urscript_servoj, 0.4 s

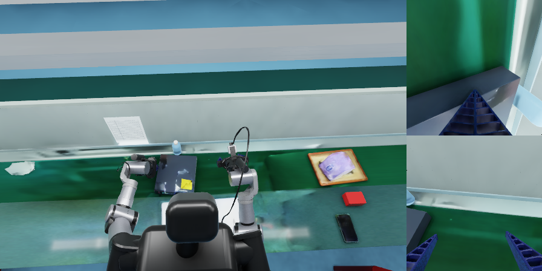R joints -27 -11 -8 -115 -13 81 -93, 533 -225 218, 79 11 -60, 15 -99 1, 103. L joints -46 27 -12 -58 41 63 1, 567 206 53, 44 -19 -88, 88 -10 47, 0. Camera -139 -49 1429, 56 -2 -83, -5 -100 0
servoj([-0.4754, -0.1844, -0.1437, -2.0032, -0.2355, 1.4140, -1.6194]) # right
rq_move(0) # right
servoj([-0.8105, 0.4693, -0.2038, -1.0084, 0.7208, 1.0949, 0.0201]) # left
rq_move(255) # left

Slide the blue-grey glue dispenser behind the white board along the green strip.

servoj([-0.8137, 0.4795, -0.1952, -1.0053, 0.7410, 1.0957, 0.0354]) # left
